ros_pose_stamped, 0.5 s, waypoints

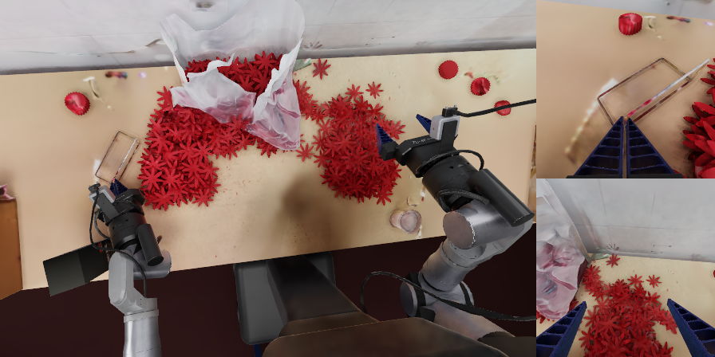R 441 -220 250, 81 13 -57, 14 -99 -2, 103. L 383 507 26, 76 37 -53, 40 -91 -6, 5. Camera 318 168 892, 4 -11 -99, -10 -99 10
right_pose: {position: {x: 0.4413, y: -0.2199, z: 0.2503}, orientation: {x: -0.884, y: -0.058, z: -0.461, w: 0.042}}
right_gripper: {position: 0.1034}
left_pose: {position: {x: 0.3826, y: 0.5066, z: 0.0264}, orientation: {x: -0.859, y: -0.167, z: -0.467, w: 0.124}}
left_gripper: {position: 0.0055}

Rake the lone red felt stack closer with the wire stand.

left_pose: {position: {x: 0.4210, y: 0.5313, z: 0.0810}, orientation: {x: -0.858, y: -0.224, z: -0.444, w: 0.129}}
left_gripper: {position: 0.0000}
